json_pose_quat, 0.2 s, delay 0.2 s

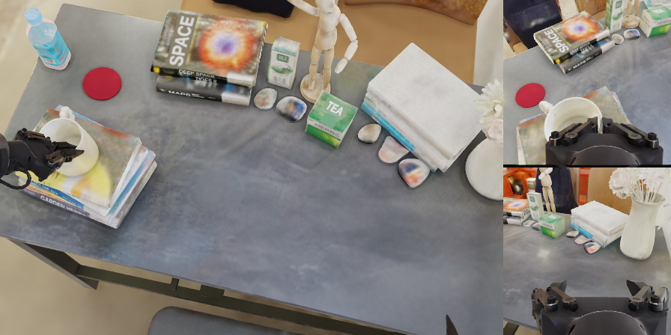R 294 -351 207, 79 18 -59, 24 -97 2, 89. L 444 358 186, 50 -35 -79, -57 -82 0, 8. Camera 118 -30 1077, 37 8 -92, 21 -98 0
{"right": {"position": [0.294, -0.351, 0.207], "rotation": [0.045, -0.884, -0.110, -0.452], "gripper": 0.089}, "left": {"position": [0.444, 0.358, 0.186], "rotation": [0.097, 0.902, -0.285, 0.310], "gripper": 0.008}}

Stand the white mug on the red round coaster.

{"left": {"position": [0.443, 0.359, 0.213], "gripper": 0.000}}
